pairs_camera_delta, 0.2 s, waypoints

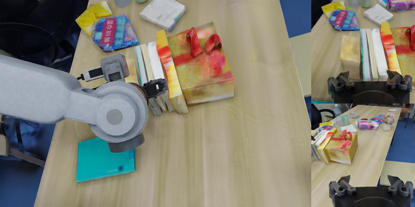R 356 44 398, -10 -38 92, 92 -39 -6, 90. L -31 -43 667, 10 -20 97, 96 -25 -15, 90. Camera 710, -26 -46 -85

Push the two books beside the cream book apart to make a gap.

L: position x=+3 y=+0 z=+0 rotation rx=-0.3 ry=+0.1 rz=-0.5
